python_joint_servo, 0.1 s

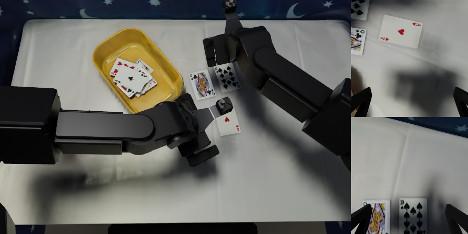R joints -55 22 68 -78 -57 -35 60, 584 -110 95, 48 11 -87, 24 -97 1, 88. L joints 68 -23 -100 109 69 23 -54, 360 -32 99, 16 -39 -91, -92 -39 0, 99. Camera 180 24 734, 32 0 -95, -2 -100 0
right.servo_j([-0.966, 0.388, 1.181, -1.353, -0.998, -0.611, 1.048])
right.gripper.move(0.088)
left.servo_j([1.180, -0.405, -1.739, 1.899, 1.196, 0.396, -0.947])
left.gripper.move(0.099)

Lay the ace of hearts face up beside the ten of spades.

right.servo_j([-0.962, 0.386, 1.174, -1.354, -0.994, -0.613, 1.047])
right.gripper.move(0.090)
left.servo_j([1.159, -0.441, -1.721, 1.956, 1.163, 0.421, -0.931])
left.gripper.move(0.100)
